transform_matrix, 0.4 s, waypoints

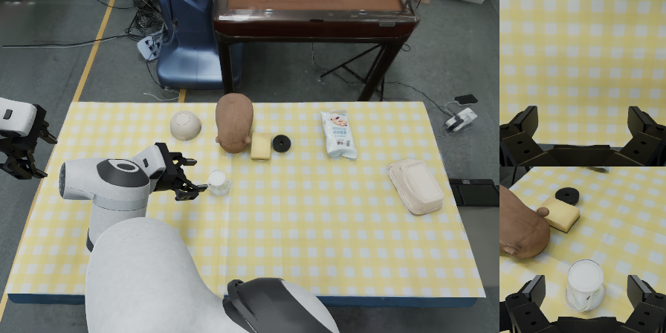R 511 80 163, 29 -65 -71, -91 -41 0, 76. L 526 436 271, 0 0 -100, -100 1 0, 85. Camera 228 -60 867, 40 -1 -92, -3 -100 0
right matrix: 0.286 -0.914 0.287 0.511 -0.647 -0.405 -0.646 0.080 0.707 -0.001 -0.707 0.163; gripper: 0.076
left matrix: -0.014 -1.000 0.000 0.526 -1.000 0.014 0.000 0.436 0.000 0.000 -1.000 0.271; gripper: 0.085

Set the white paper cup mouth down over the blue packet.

done
